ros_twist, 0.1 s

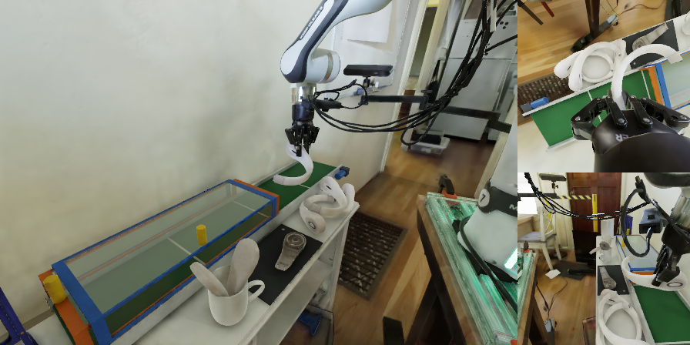R 477 -263 208, -10 18 -98, 62 78 8, 29. Camera 318 571 514, 33 -85 -42, -93 -36 0

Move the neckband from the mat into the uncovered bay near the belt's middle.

twist: {linear: {x: 0.042, y: -0.133, z: -0.163}, angular: {x: 0.06, y: 0.36, z: -0.93}}
gripper: {position: 0.000}
